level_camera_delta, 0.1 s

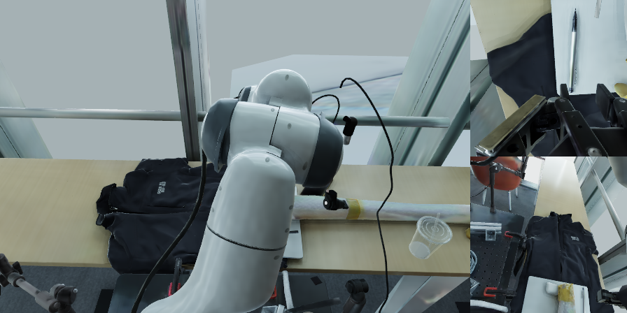R 108 830 808, -13 99 1, -14 -1 -99, 34. Camera 978, 0 70 71, 100 0 0

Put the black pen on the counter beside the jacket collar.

R499538496500499499499
